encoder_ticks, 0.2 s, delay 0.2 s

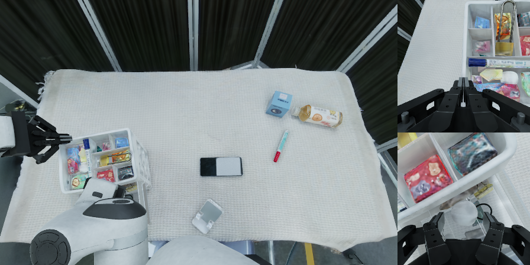R joints 3 10 56 -136 -41 147 64, 296 207 161, 30 6 -95, -27 -95 -15, 59. L joints -43 -36 64 -148 2 141 54, 457 336 263, 32 -43 -85, -95 -21 -25, 1. Camera 243 -39 851, 36 -1 -93, -2 -100 1
2080,2161,2685,503,1578,3725,2775,59,1561,1637,2775,369,2071,3647,2664,1

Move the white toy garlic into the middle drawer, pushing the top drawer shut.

2078,2159,2688,504,1577,3719,2771,59,1562,1637,2778,367,2070,3639,2665,0
